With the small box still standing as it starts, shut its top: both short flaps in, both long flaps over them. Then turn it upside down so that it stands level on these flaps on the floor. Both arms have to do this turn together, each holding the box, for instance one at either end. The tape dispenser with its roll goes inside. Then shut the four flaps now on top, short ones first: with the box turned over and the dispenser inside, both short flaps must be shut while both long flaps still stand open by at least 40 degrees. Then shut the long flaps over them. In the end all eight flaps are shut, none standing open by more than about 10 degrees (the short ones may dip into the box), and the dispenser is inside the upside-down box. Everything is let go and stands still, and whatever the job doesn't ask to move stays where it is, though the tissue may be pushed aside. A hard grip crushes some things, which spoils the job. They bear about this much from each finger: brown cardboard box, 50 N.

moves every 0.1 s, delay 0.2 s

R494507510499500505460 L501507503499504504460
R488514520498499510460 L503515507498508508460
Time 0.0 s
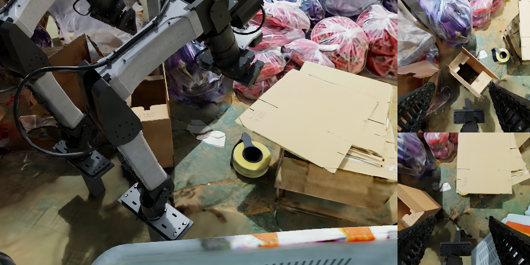C545 R524608402531588537577499436094 L445607466533586539577500436094

R480524536496498514460 L505526512496513512460
R475530544494498517460 L506534514494516515460
R468534551492499518460 L507540516493519517460
R465536553490500518474 L509544517493520518474
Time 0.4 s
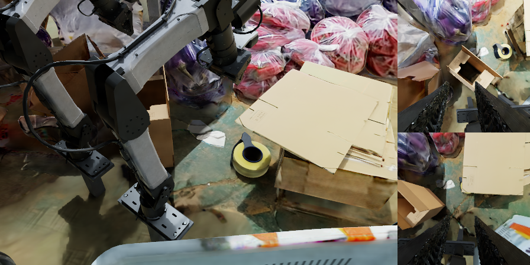C545 R519615412519592535580505441026 L446613469529590533571503430027

R462537557490502515492 L510548518492522518491
R461536560490503512500 L510550518492523517500
R460537560491505509500 L510551520493523516500
R462537561493506507500 L511551520493524515500
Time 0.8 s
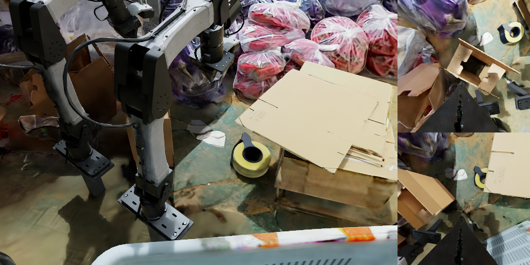C545 R506630431501598522582512444000 L449627475518597519556506418000

R463537555493508504500 L511549519494523514500
R464536551494509503500 L510548518494522513500
R467533542494509501500 L509542517495520511500
R471532534494509500500 L509538515495518509500
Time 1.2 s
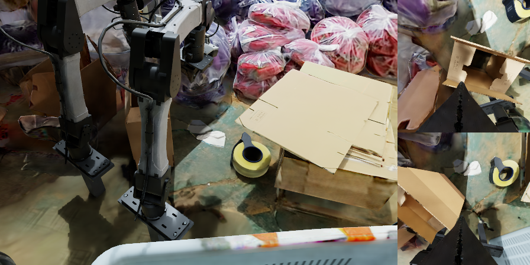C545 R492644450493599512581513443000 L452644481506600507537504407000

R478526519493507499500 L508530513496514507500
R483521509492506498500 L508523511497510505500
R492511502494504498500 L506511508499507503500
R498503500496504498500 L504503504499505502500
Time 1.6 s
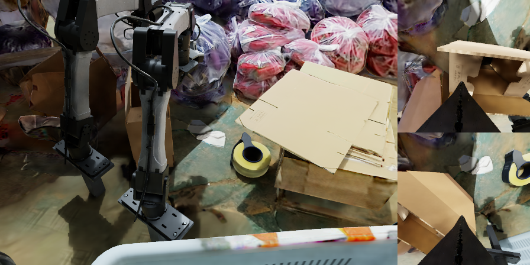C545 R483655459493599507579510439000 L454656485499600500525500403000

R501499498497503498500 L503498502500503501500
R502498498497502498500 L503497501
R501499497497502498500 L502499499
R501500496497502498500 L502499499
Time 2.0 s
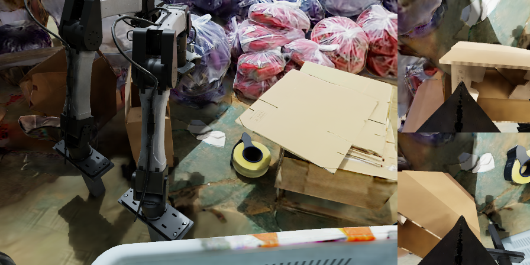C545 R482656460493600506578509438000 L455657487499600500523501403000

R500501494496501499500 L501500498
R499501494496501500500 L500501497
R499501495497500500500 L498501496
R499501496 L498500497
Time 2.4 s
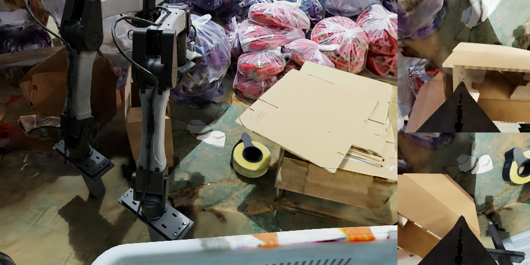C545 R483656460495600505577507437000 L456657487499600501521502402000

R499500497 L497500496
L498500497
L498500497
L499500498
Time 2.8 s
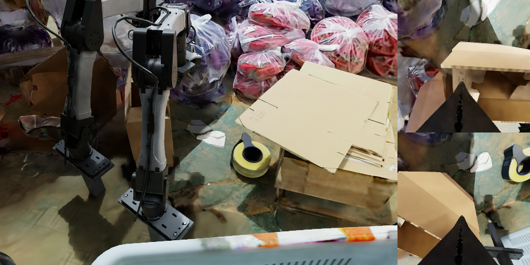C545 R482656459495600504577506437000 L456657487498600501521501402000

hold
hold
hold
hold
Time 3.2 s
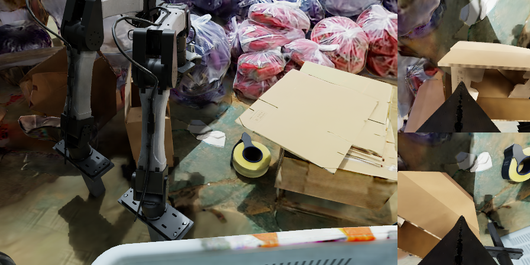C545 R482656459495600504577506437000 L455657486497600500521500402000

L500512493496502503500
L500524487492505506500
L500531484489506507500
L499533483488507507500
L497531486489504503500
L496529489489502500500
L495521492491500499500
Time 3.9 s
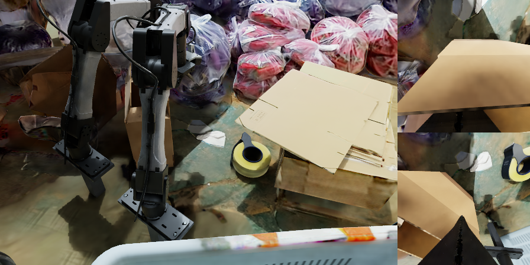C545 R482656459495600503577506437000 L457665484492599491515493401000

L498515494494500498500
L498499493497496497500
L497487493500492497500
L494472491501483495500
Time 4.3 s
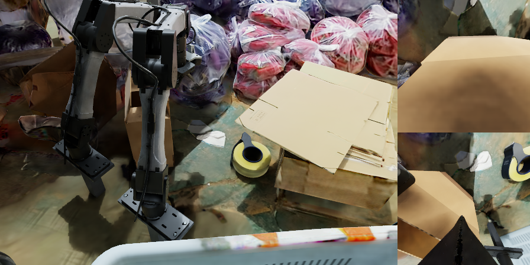C545 R482656459495600503577506437000 L456669482489599487513489402000

L490457488503475493500
R485497499500504503500 L483444485504466490500
R470496497499509505500 L477438483505461489500
R459497496499512506500 L472445478503458490500
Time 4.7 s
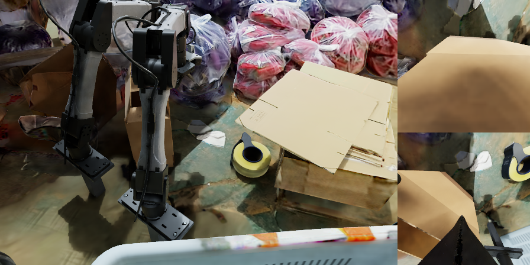C545 R482657459495600503577506436000 L455662482494599490528492404000

R454497497500513507500 L471454475500458491500
R459501498501515506500 L469469472498457493500
R464505502502516506500 L467479471497457495500
R471513505502516504500 L466490470495457497500
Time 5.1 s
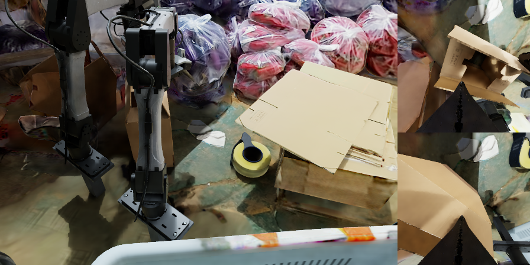C545 R469659456492600498571505430000 L445646478504600497561495421000

R475520507502516504500 L468496471495458499500
R482525508502516503500 L473503474495461500500
R488529508502516503500 L477509476496463500500
R492519508504516504500 L483513481497468501500
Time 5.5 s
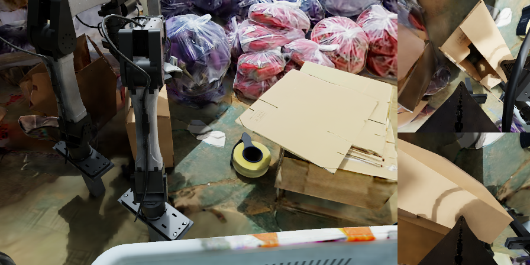C545 R462666455490599497562504421000 L435645470503600494586494450000

R492515506503516506500 L487515486500471501500
R491505505504518511500 L498516497504477500500
R490494504506519514500 L505516504506482499500
R493477502508524520500 L520514510509486496500
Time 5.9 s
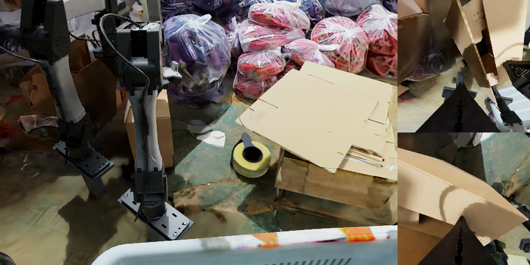C545 R462667455489599502550507414000 L430651463501599487596495473000

R496460501511529525500 L532513513510490494500
R504446499514530525500 L540516512509493495500
R509436500518531524500 L541518513508493496500
R508444498517527523500 L534528511504492498500
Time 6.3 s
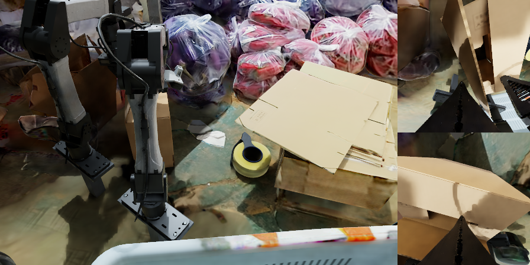C545 R461661452474596513525520405000 L437654465503600492598496480000

R506457495515524523500 L528536510502492501500
R507473493512520522500 L516541506499492504500
R508482491511518521500 L509542503497493506500
R508487490512515520500 L501529501497493506500
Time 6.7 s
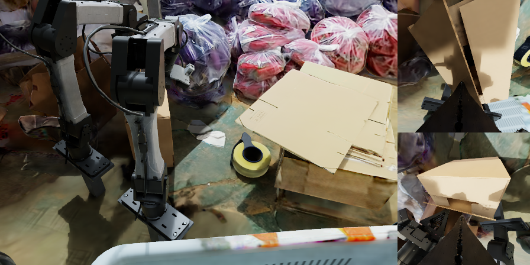C545 R465648446463587533495534406000 L446663465501600492598497483000

R507490490513514519500 L498517499497494506500
R507494490514512518500 L496503498497494505500
R508497490514511517500 L496493498496494505500
R508500490515510515500 L496486509498492504500
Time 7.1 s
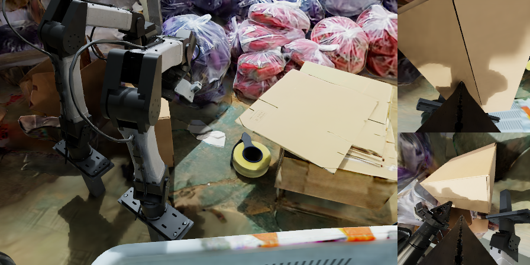C545 R469650436456578545472535411000 L447667465497599488599501487000

R508502490515509514500 L495478519500490502500
R508504491516508513500 L493477533502488501500
R509505493516508511500 L489480539502486501500
R509507495517507509500 L487487544501485501500
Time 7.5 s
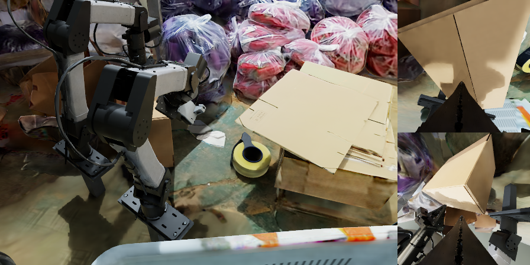C545 R471657428453569555457536417000 L448661473498599489600501493000

R509507496517506508500 L487492545500486500500
R510507500517505506500 L488499544499487499500
R510508503517505504500 L488505543498488499500
R509507507517503502500 L490517537495490499500
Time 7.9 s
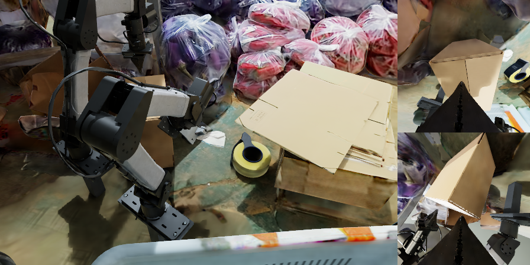C545 R473665422453562563447537423000 L447658487500600492600501503000

R509508510516502500500 L492526531493491498500
R509507516515501499500 L494538521489493499500
R508508518514500498500 L497544513487494498500
R507506521514500498500 L500549506485495498500
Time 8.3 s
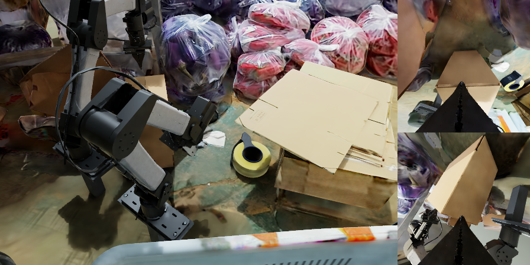C545 R474672421454557569444541428000 L444666500499599488599502510000

R506505524514499497500 L502551501485495497500
R502506523511498499500 L501551498486496497500
R498507520508497500500 L500550496487496498500
R498501516507497500500 L500532497491496498500
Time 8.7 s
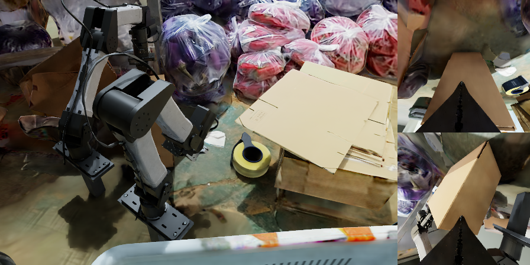C545 R475679424456554571443544431000 L445684502498596473599505512000

R500495512507498500500 L500515499495497497500
R502492510507499500500 L500501501498497496500
R501492508506499500500 L500496502499497496500
R500494507505499501500 L499497501499497497500
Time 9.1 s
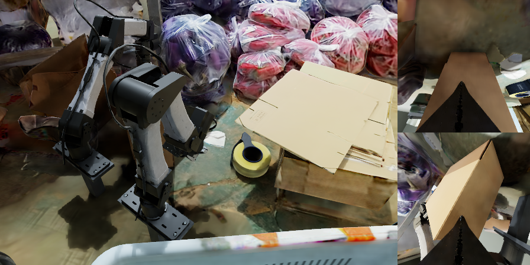C545 R475681426455553572444546431000 L445692501498594467599507512000

R499495506504498501500 L498498500498497497500
R499495504503498501500 L498498499498497498500
R499495503503498501500 L498498499
R499496503 L500499497
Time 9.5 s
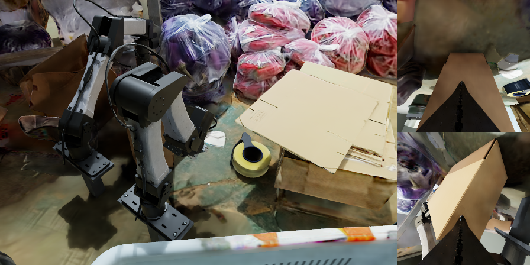C545 R475681427454551573444547432000 L445692502500594467599504514000

R500497503 L501500497
R501498502 L500501498
hold
hold
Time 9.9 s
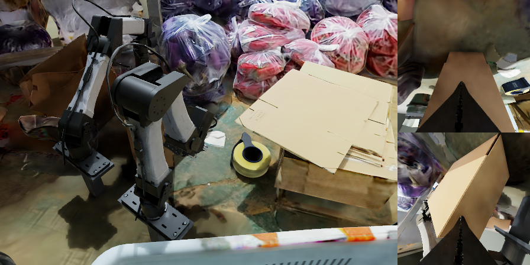C545 R475680428453549573445548432000 L445691501502594466599504515000

R502498507501502499540 L500500496499500501500
R503497512503503498540 L499499492497500501500
R501499517505504498540 L500499489497500501500
R501502520505505498540 L501500487496500501500
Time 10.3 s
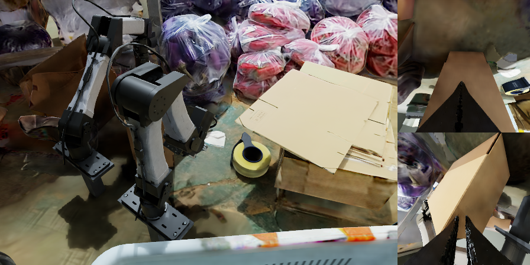C545 R474679429453548574444548432039 L445691501501594465599504515000

R498505520504505498540 L502500486496500501500
R497506519504505498528 L502499485497500501500
R495507518503504498512 L502499482496500501500
R500500500500500500500 L500500500500500500500
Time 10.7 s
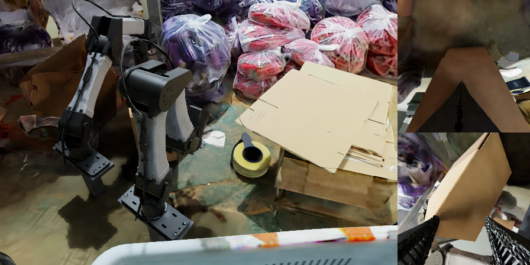C545 R473682433455547576442549435091 L444692500502593464599505517000

R500500500500500500500 L500500500
R502496494 L502500497
R502496495 L503501496
R503495497 L503501496
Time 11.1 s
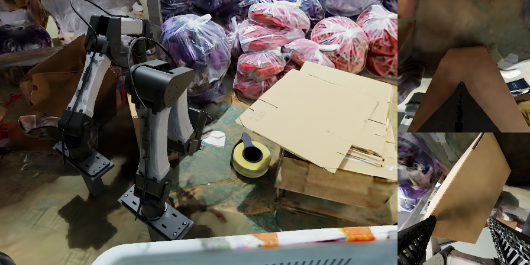C545 R473683433454547575441547434094 L443692501502594465598504518000

R504496499 L502501496
R504498499 L502501496
R505497500 L502501496
R505497500 L502501496
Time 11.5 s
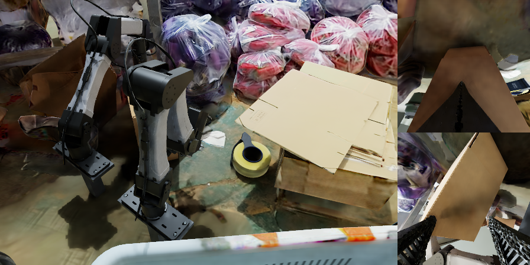C545 R472683432453547574441546433094 L443692501502594465598504518000

R504497501 L502500497
R502498501 L502500498
L503499499
L502499500
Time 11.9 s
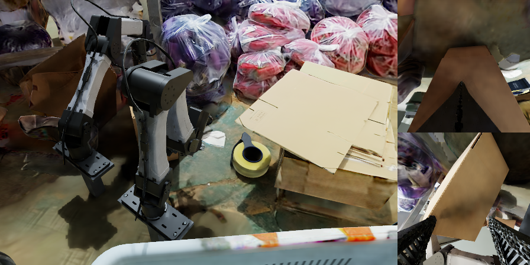C545 R473682432454547575442547434094 L443692500502593464598505517000

L502498501
L501498502
L501498502
R501500497502499500500 L501496503500498498500
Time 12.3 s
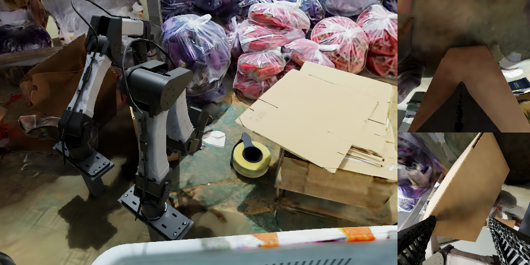C545 R473682432453547575442547434094 L443693499501593463599505516000

R501500494503497500500 L502493504500497496500
R503503495505496500500 L503488505501495494500
R502507498506495500500 L502483505502493492500
R503513505504495502500 L499478507502491491500
R506514512504495502500 L498474508503490490500
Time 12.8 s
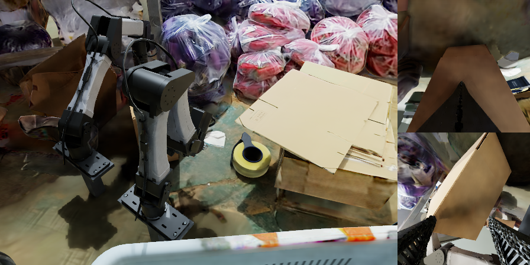C545 R475682431453545576443550435094 L445692499505593463598502518000

R510509519505496501500 L495474511504491492500
R512506520504497500500 L493477509503492493500
R506504512503498500500 L495482508503494496500
R501504504 L495486506502495497500
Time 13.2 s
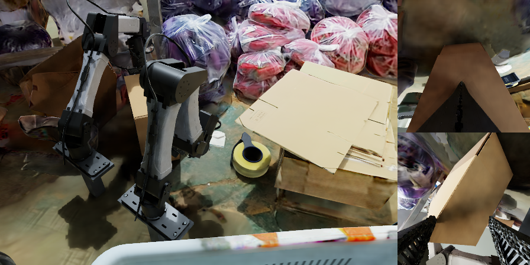C545 R479685436450543575444550434094 L445688500513592464597495523000

R496507497 L495489505502495498500
R496507496 L494489505502496499500
R496507496 L494489506502496499500
R496507496 L494488508503496499500
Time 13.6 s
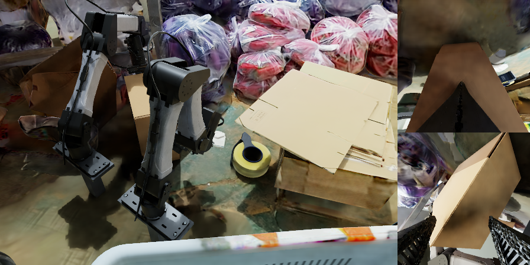C545 R480685438450542576444552435094 L445688499515592464597494524000

R497506496 L494488507503496499500
R498503497 L496491506502497499500
R498501498 L499494503
R498501498
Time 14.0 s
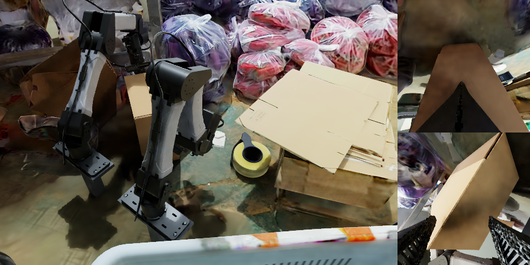C545 R479686438449541576444551435094 L443685501517593467596492526000

R498502498
R499502498
R499501499
hold
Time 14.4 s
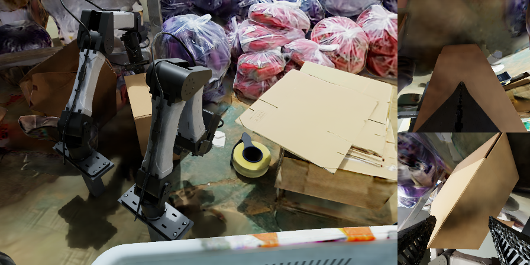C545 R479686437449541576444551435094 L444685501517593467596492527000

L501502499
L500503499
L500503499
L500504499
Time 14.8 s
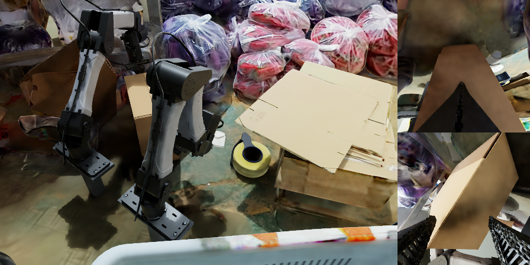C545 R479686437449541576444551435094 L444684502518593467596491527000

L500504498
R500501503 L500504498
R500501506 L500505497
R498503510500501500500 L500505496498500500500
R497504515 L500506495
R496505520 L500506494497499499500
R497504523502501498500 L500507492496499499500
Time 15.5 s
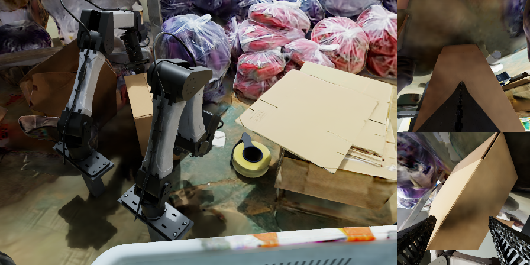C545 R478688437448541575444550434094 L444684502518593467596491527000

R499503525502502497500 L500508491496499500500
R498503523502502497500 L500508489496500500500
R498502520502502497500 L499508489496500500500
R499502518502501498500 L499507491
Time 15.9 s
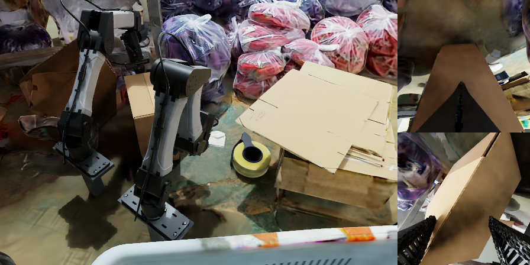C545 R475690441447542574445549433094 L444684501519592466596491528000

R501496518504501498500 L502504485494500500500
R503491519506501497500 L504501478490500500500
R504487519508501496500 L504501475489500500500
R506486519508501496500 L504501473488500500500
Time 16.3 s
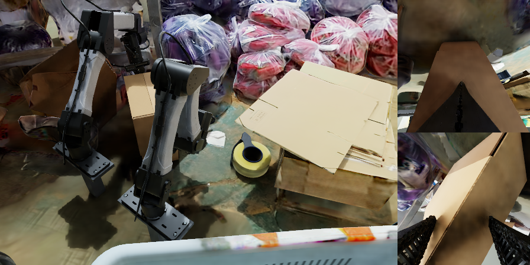C545 R474691444447541574445551433094 L444685499519591463596491528000

R505485519509501496500 L505501472488500500500
R505484520509500496500 L506500470487500499500
R507477513513497492500 L509492465486499499500
R510470506516494487500 L512484459486497498500
R514462498520492483500 L515476453486496498500
